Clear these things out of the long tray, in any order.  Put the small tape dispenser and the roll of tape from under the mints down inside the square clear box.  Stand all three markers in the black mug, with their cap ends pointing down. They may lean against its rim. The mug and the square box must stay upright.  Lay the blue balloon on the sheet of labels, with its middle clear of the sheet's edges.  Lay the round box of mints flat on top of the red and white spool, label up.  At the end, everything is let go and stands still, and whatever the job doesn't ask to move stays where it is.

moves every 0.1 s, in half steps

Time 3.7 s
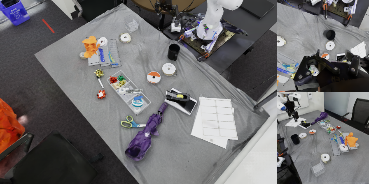C563 R546700479518597486581477446088e639603534

R481514479500502500464
R465526459497504500464
R464526457497504500468
R453532448499506499478
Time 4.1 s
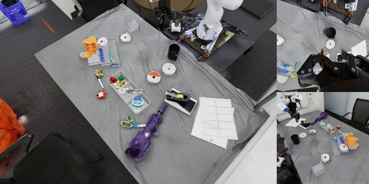C563 R544704475518597485580476445060e635602531

R442534442499508499488
R432536434497510500500
R426540430497510500500
R424544428499510499500
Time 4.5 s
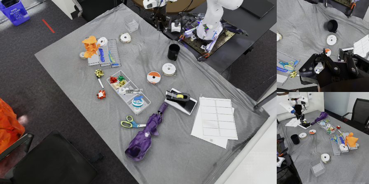C563 R537709466518597482578475442052e627601523

R423544430499508499500
R423544430500508500500
R420544430499508501500
R421542428497506500500
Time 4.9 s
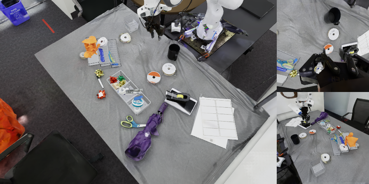C563 R530715457517597481575475439052e618603513

R421542428497506500500
R421542428497506500500
R421544428497506503500
R421546425497506503500
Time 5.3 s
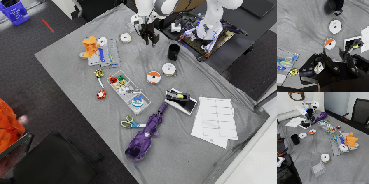C563 R521721447517596479572473436052e609606502

R423546424497504503500
R424544423496504501500
R422544423496506501500
R420544424496506501500
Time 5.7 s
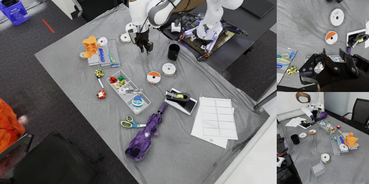C563 R512729436516596478570473434052e600613491

R420546424496506501500
R419546425496508501500
R420546424496508501500
R420544424497510500500
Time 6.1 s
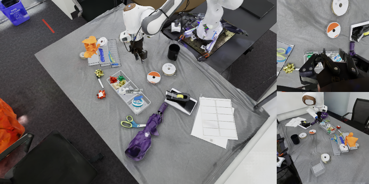C563 R503735426515596476569472433052e593622483

R422544423497512500500
R422544423496512498500
R423544421496512498500
R424542423494510497500
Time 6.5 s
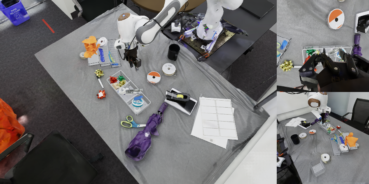C563 R494742415513596474566473430052e585632476

R428540427494510497500
R437534436496508496500
R445528445496508496500
R458516457496506496500
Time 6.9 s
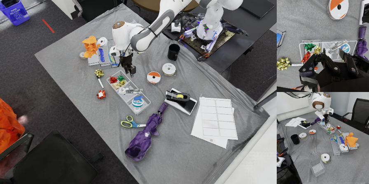C563 R487747408512596473564472429052e580641473

R464512463496506496500
R469508469496506496500
R473506470496506496500
R476504473496506496500
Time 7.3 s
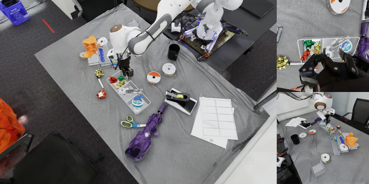C563 R483750404512596473563472428052e577648471

R477504475496506496500
R478504476496504496500
R480504478496504496500
R481504479496504496500
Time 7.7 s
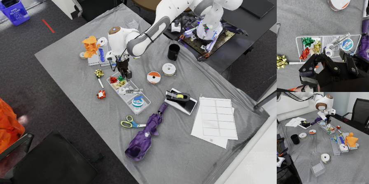C563 R481751402512595472562471427052e575652471

R485500484497504497500
R489498485497504497500
R493494490497504497500
R495494491496504496500
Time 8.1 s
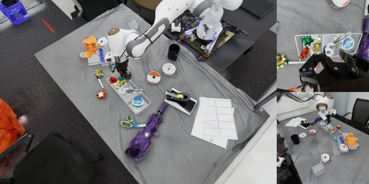C563 R480752401511595472562471427052e574654470

R495494494496504496500
R495494494
R496496496
R497498497
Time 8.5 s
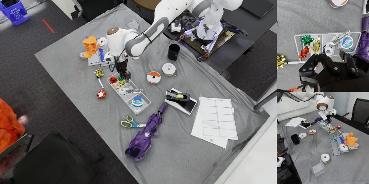C563 R480751400512595471561470427052e573654471

hold
hold
hold
hold
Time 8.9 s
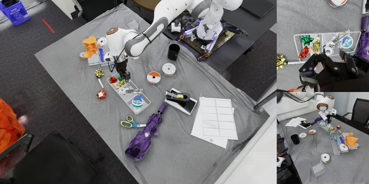C563 R480752400513595470560469427052e573655471

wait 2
R506522495
R510546491503504500500
R509546489
R506552486
R504550483
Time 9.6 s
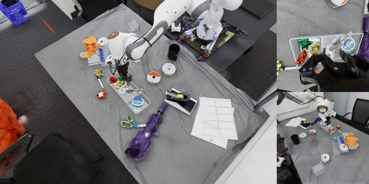C563 R482758399514595471559468426052e573658470

R501540483
R499536484
R498532486500502506500
R498528486500502506500
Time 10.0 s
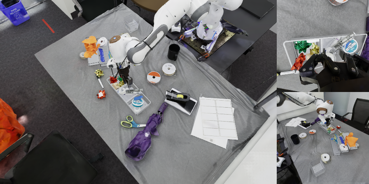C563 R483764397514595471559468425052e573661469

R496522487
R496520487
R496518487
R496518487
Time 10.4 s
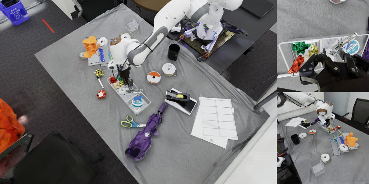C563 R484766396514595471558468425052e572662468

R498520489
R496518490
R495512491
R492508494
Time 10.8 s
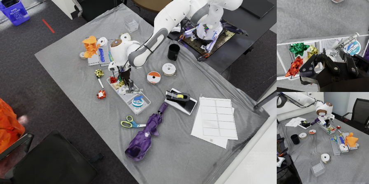C563 R485768395514595471558468425052e572663468

R492504494
R493502495
R493502495
R494504497
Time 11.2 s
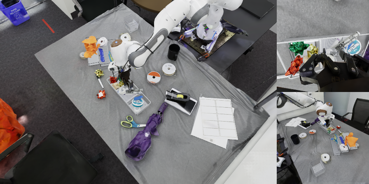C563 R484768395513595471559469425052e572664468

hold
hold
hold
R501498504
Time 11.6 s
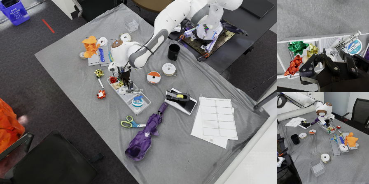C563 R484769394512595471559469425052e573664467

R501498504
R501498504
R501498504
R501498504
hold
hold
R504498502
R504498502
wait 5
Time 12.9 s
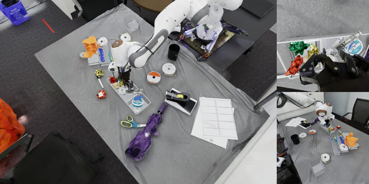C563 R484769395512595471559470425052e573664467

hold
hold
hold
hold
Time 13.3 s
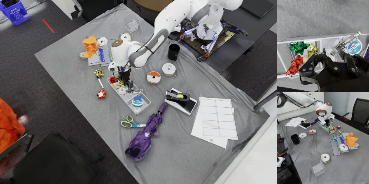C563 R484769395512595471559470425052e573663467

hold
hold
R499502499500500500460
R499500499500500500460
R499502499500500500460
